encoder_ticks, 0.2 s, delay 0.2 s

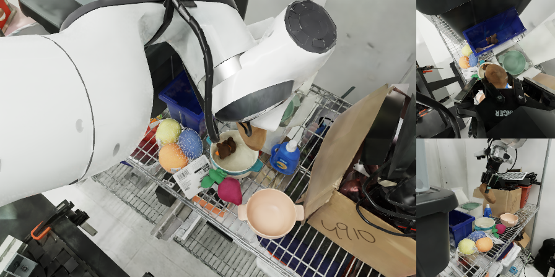R joints -22 36 15 -89 14 130 93, 733 -68 250, 17 31 -94, 92 -39 4, 50. Camera 354 -291 856, 38 33 -86, 66 -75 0
1794,2463,2216,1039,2202,3529,3101,50

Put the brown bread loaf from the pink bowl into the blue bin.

1820,2489,2261,1048,2300,3597,3179,10
